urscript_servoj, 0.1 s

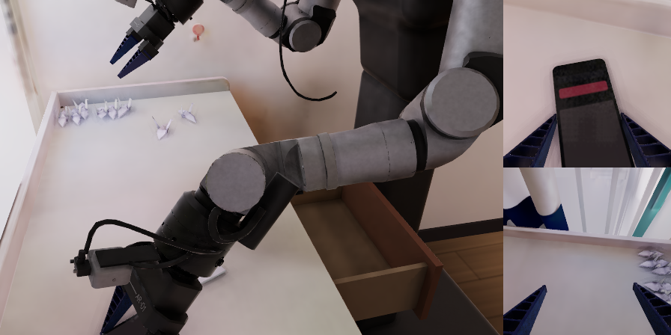R joints -27 -10 -7 -114 -15 80 -92, 533 -204 189, 79 15 -60, 17 -99 -3, 103. L joints -32 36 -18 -66 -166 -45 -131, 562 382 11, 68 20 -71, 29 -96 0, 78. Camera 478 771 516, -21 -82 -53, -97 24 0
servoj([-0.4763, -0.1698, -0.1216, -1.9853, -0.2568, 1.3892, -1.6054]) # right
rq_move(0) # right
servoj([-0.5560, 0.6311, -0.3228, -1.1604, -2.9043, -0.7826, -2.2950]) # left
rq_move(62) # left

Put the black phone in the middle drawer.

servoj([-0.5526, 0.6430, -0.3187, -1.1952, -2.8948, -0.8128, -2.2948]) # left
rq_move(162) # left
